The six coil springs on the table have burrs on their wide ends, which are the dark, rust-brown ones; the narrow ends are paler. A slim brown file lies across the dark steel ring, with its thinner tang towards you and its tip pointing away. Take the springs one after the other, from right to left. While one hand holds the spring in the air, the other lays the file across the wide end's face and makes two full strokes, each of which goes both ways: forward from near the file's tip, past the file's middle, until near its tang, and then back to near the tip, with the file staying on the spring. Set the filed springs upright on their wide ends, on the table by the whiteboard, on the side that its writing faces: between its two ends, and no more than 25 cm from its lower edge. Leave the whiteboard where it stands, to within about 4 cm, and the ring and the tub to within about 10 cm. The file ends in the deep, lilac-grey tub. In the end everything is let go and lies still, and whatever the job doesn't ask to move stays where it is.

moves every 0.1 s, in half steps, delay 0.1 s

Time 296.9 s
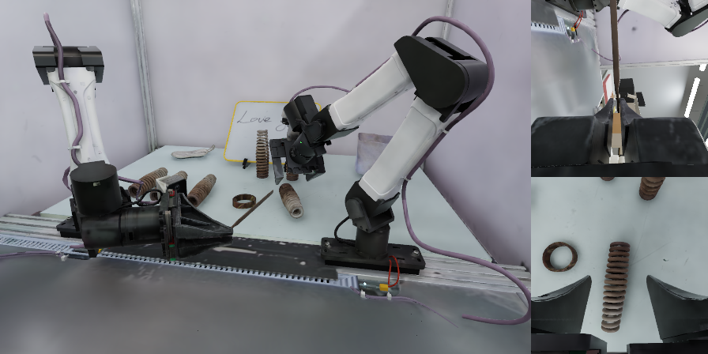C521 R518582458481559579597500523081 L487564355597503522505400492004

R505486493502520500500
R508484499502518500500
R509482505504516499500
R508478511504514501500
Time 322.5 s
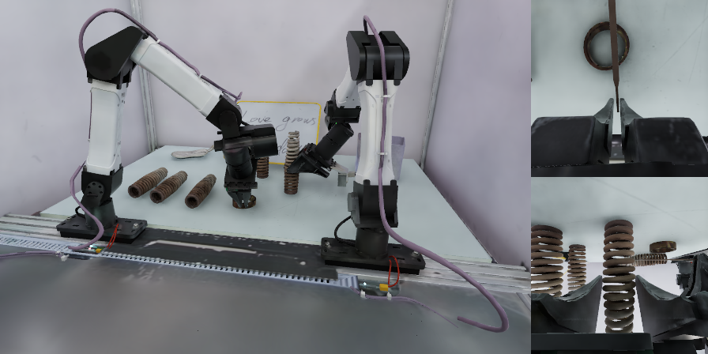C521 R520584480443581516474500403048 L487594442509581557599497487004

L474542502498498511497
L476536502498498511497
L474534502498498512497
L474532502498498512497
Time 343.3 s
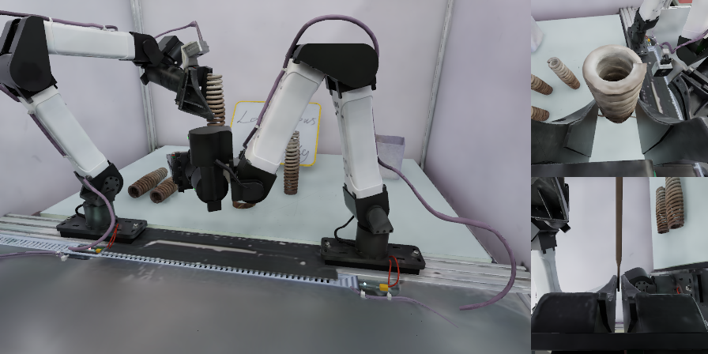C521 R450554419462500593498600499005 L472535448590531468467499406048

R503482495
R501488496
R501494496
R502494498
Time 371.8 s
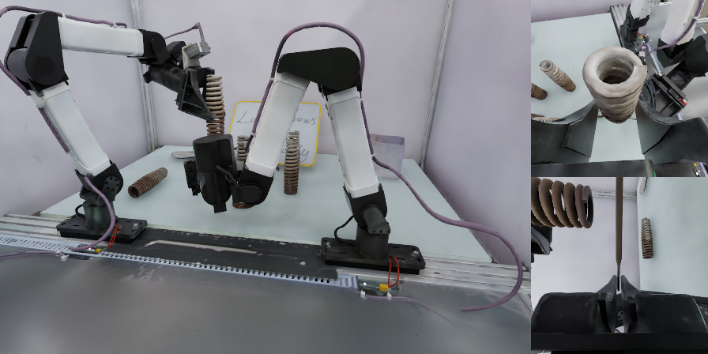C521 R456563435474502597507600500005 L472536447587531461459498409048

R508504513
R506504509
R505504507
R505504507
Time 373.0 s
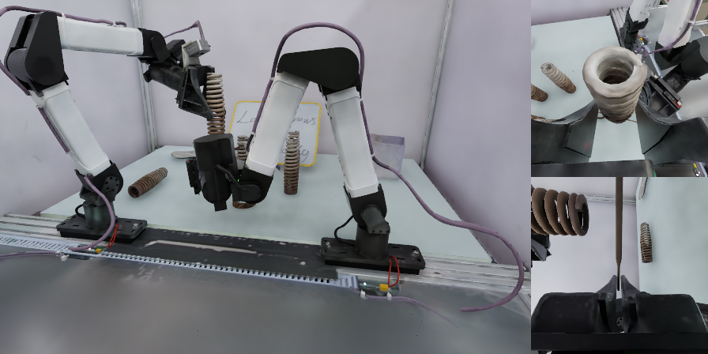C521 R457563437476503597508600499005 L472535447587531461459498409048

L500504502
R492488475501492504496 L500504502
R484474450501484508496 L498504502
R484476450501484508496 L498504502
R482470440499482508496 L500504502
R483474444499482508496 L500504502
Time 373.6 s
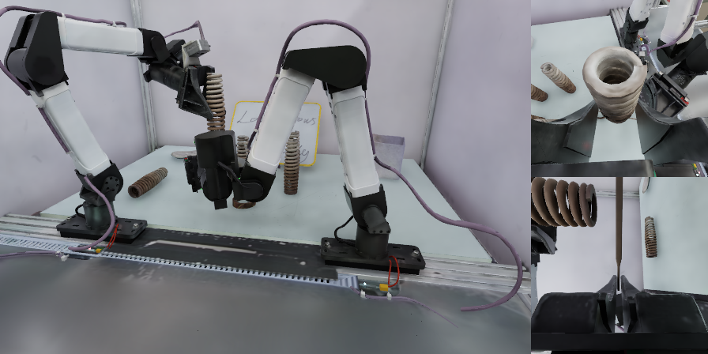C521 R455560432471501596504600500005 L472535447587531461459498409048

R485474444499484508496
R486480448501484506496
R489490455501486504496
R490492463500488502496
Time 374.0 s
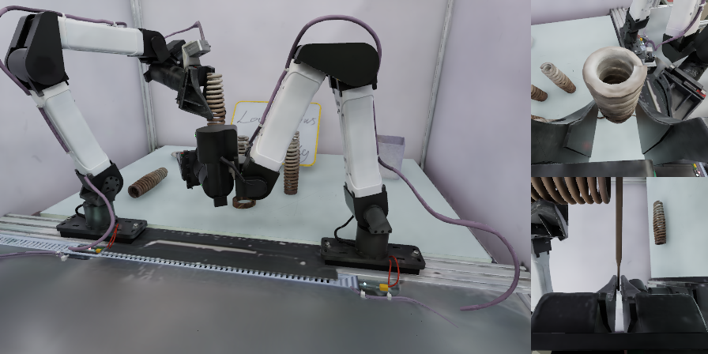C521 R453555425465500594500600500005 L472535447587531461459498409048

R494492473500492502496
R495482468501492506496
R494478462499490506496
R494482464501490506496
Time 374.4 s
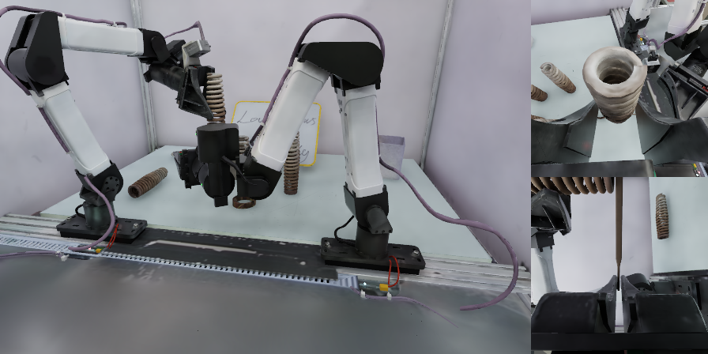C521 R453554422462500592498600499005 L472535447587531461459498409048

R496486474501492504496
R498494484
R498494486
R498496488
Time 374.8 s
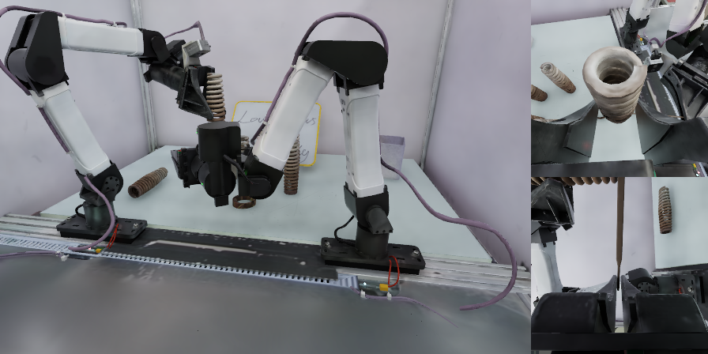C521 R452553421460499592497600499005 L472535447587531461459498409048

R498494488
R498496488
R499496492
R499496496
hold
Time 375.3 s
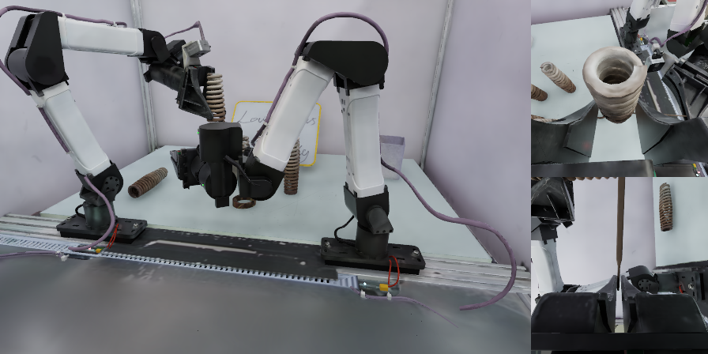C521 R452552419459499591496600499005 L472535448587531461459498409048

hold
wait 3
R508498525500508500496
R514500550500514500496
R526500577500522500496
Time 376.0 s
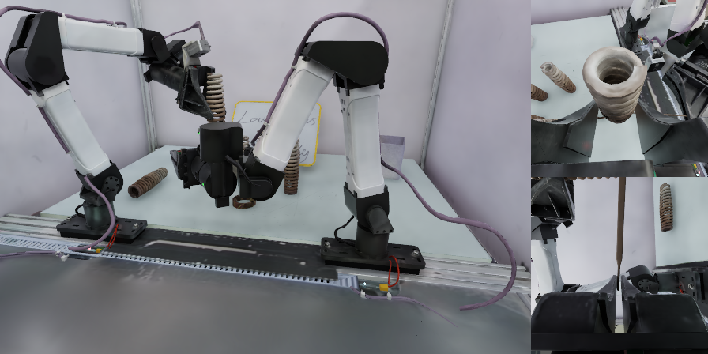C521 R453552420459499591496600500005 L473535448587531461459498409048

R535500596500528500496
R541502603500530500496 L497502496
R530502572498522500496 L495502495
R534502572498522500496 L495504495
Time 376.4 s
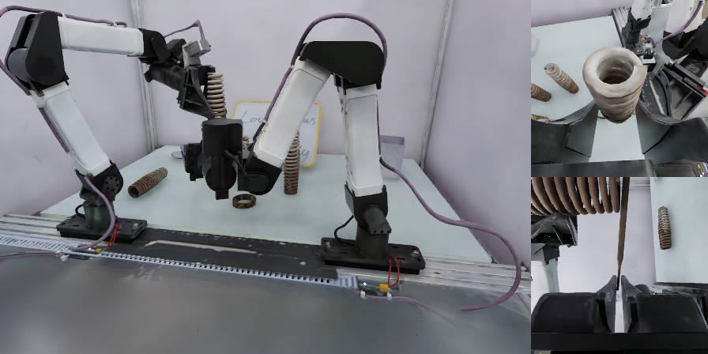C521 R457552433471499596497600500005 L473535449587531462460500409048

R538500575498524502496 L495504493
R546498586499528504496 L495504493
R542496572499524506496 L495504495
R530492550499518506496 L495504495
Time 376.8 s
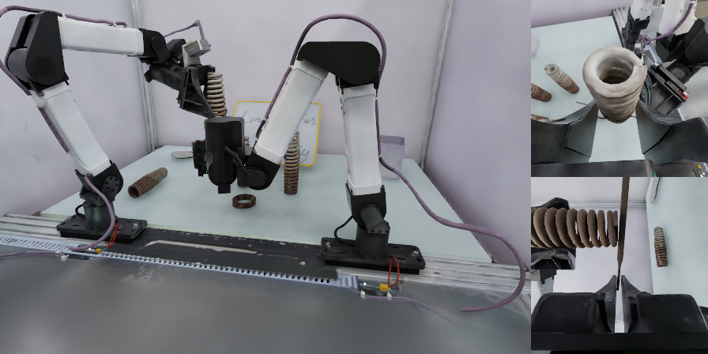C521 R461554442480500598500600500005 L473535448587530461459500409048

R505490503499504508496 L497502496
R485488468500494510496 L498502498
R482488464500492510496
R475488445500486510496
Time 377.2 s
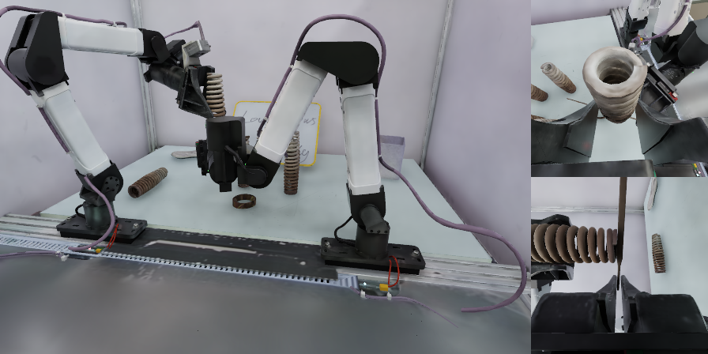C521 R461554441479500598502600500005 L472535447586531460459496409048

R470486436500482512496 L503500506
R465488422498478511496 L503500508
R475490443498484511496 L503500508
R477490443497484509496 L503498508506500497490
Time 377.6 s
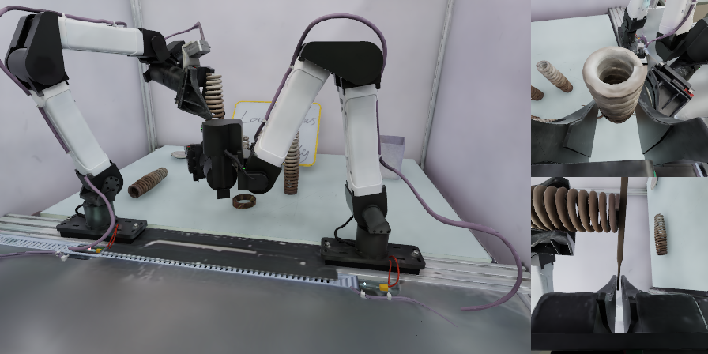C521 R456553429467500595500600501005 L472536447586531460460495409048

R478490441497484509496 L505498505506500497490
R478490439497484509496 L505498505
R482492450497488509496 L505496503
R490492477497494507496 L503496504
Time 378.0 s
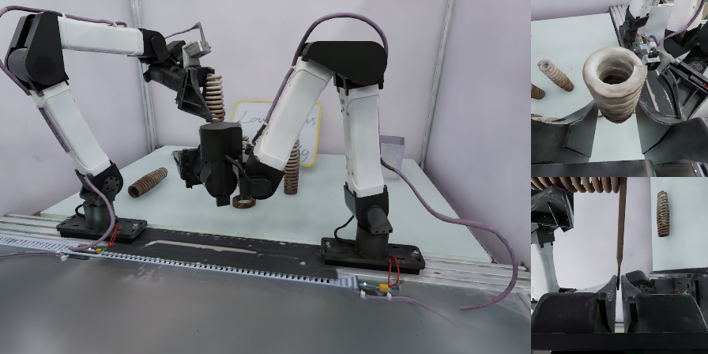C521 R453553420459499591499600500005 L472536447586532461460497408048

R505494519497506507496 L502496500
R514494550499516504496
R524494577499524504496
R533496596499528504496
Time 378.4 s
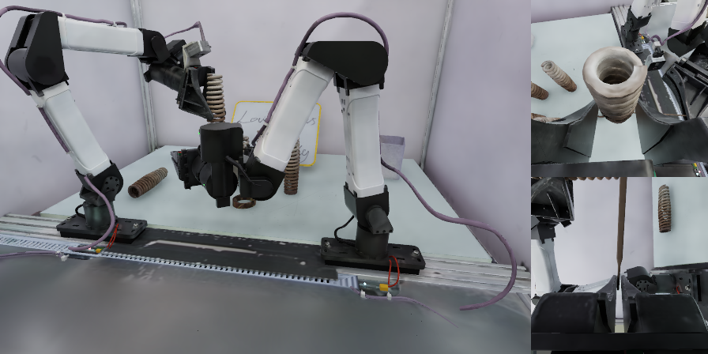C521 R453553422461499592498600500005 L473535448587532462460499408048

R539496603499532504496 L497500494
R528496573499522504496 L497500492
R531496570499522504496 L497502492
R538496573499524504496 L495502493494502503490
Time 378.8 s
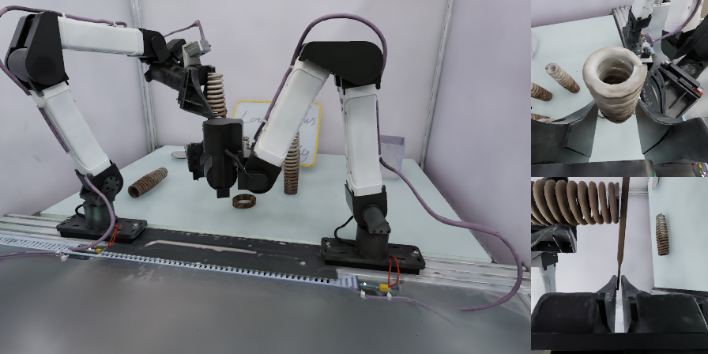C521 R458553434472499596499600501005 L473535449587531462460501408048

R544496586499528504496 L495502493494500503490
R540494573499524506496 L495504493494500503490
R528492550499518508496 L497504494494500503490
R502490502499504508496 L497504496
